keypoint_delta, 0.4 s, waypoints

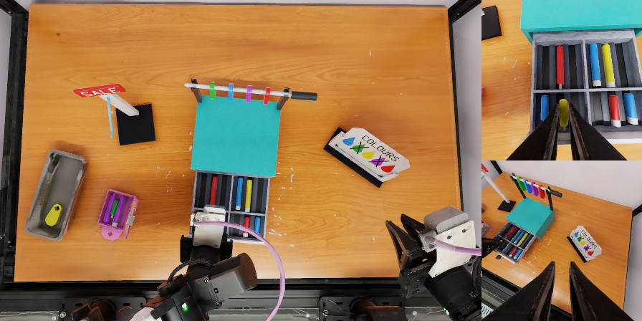R 258 474 -64, -25 72 65, 94 0 35, 18. L -54 676 -87, 5 84 54, 99 1 -10, 11. Camera 755, 2 100 8, 100 -2 0

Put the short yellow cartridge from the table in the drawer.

R500500500504500502496500499 L494506497513500499485500501
